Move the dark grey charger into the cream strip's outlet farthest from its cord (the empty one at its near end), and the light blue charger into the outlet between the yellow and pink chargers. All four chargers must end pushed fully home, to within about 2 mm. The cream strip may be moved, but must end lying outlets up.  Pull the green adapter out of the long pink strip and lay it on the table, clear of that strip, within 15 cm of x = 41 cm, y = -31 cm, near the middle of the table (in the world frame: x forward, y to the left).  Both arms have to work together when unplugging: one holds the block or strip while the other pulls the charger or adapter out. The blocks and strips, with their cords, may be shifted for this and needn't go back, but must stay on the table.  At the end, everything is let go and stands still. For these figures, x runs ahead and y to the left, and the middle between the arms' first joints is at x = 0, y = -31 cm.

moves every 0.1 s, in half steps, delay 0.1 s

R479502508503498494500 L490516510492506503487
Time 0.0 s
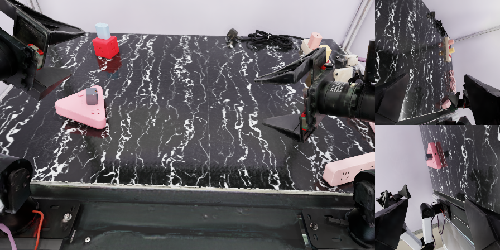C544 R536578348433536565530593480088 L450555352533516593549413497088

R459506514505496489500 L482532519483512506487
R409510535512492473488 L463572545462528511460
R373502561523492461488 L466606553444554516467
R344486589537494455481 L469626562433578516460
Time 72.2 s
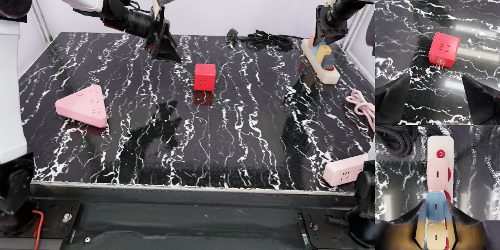C544 R610602455503575566600497499043 L494588414591539517519499402083

R501496501500502508500
R506462506503502506500
R509426508509502503500
R509392508511502500500
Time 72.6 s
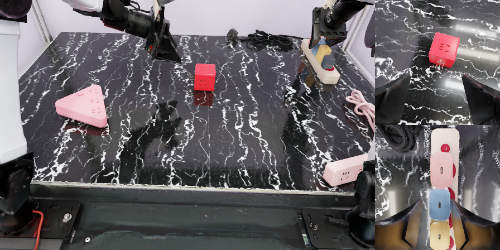C544 R609602454501577564600500499044 L494588414591539517519499402083

R506380506511502500500
R503410500508500500500
R501454496
R498504487493500502500
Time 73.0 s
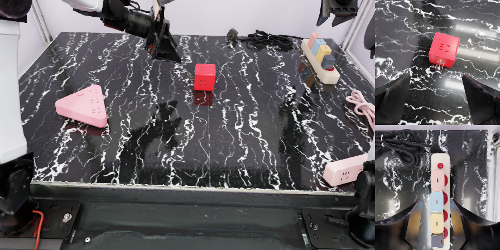C544 R610584457501571571600500498044 L494588414591539517519499402083

R501510487493500502500
R503504494
R504496498
R506492503
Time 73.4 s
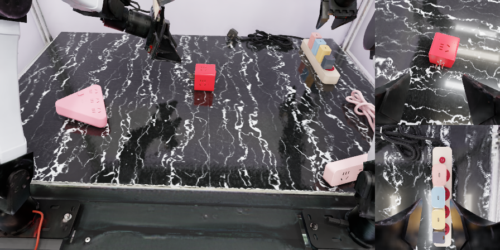C544 R610587455500574568600501498044 L494588414591539517519499402083

R506492503
R503492503
R502492504
R500492503
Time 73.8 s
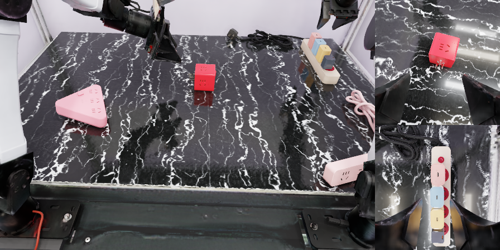C544 R610587455500574568600501498044 L494588414591539517519499402083

R500492503
R500494503
R500494503
R499496501
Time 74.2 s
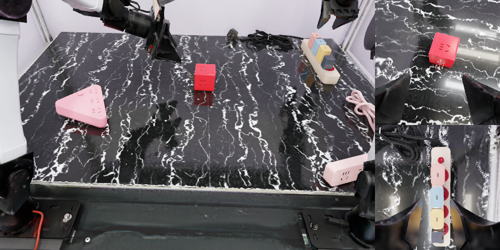C544 R611586455501573568600501498044 L494588414591539517519499402083

R499498501
hold
hold
R497502480496498499500
R495502459493498499500
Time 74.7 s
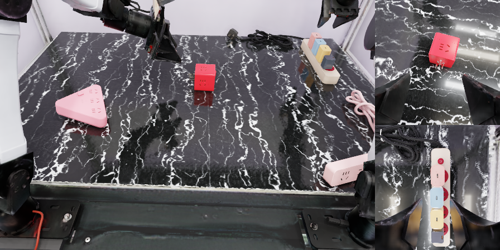C544 R611586456501573568600501498044 L494588414591539517519499402083

R492500407486494498509
R494466373489490495509
R497430349494486492514
R502412344498484490508
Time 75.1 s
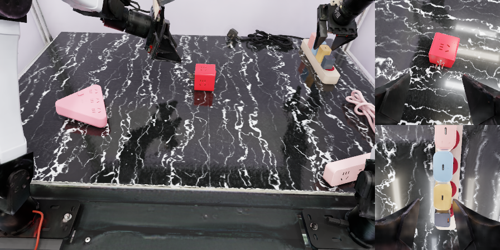C544 R608597438497584554600503500054 L494588414591539517519499402083

R500430337494484489513
R493462328484482491508
R488490321477482492513
R484500314472480495508
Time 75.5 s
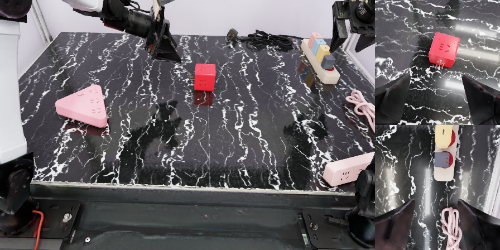C544 R608586414498586551600499506068 L494588414591539517519499402083

R485502304469480495513
R483498300467480497508
R482500293467480497510
R479504290463480498505
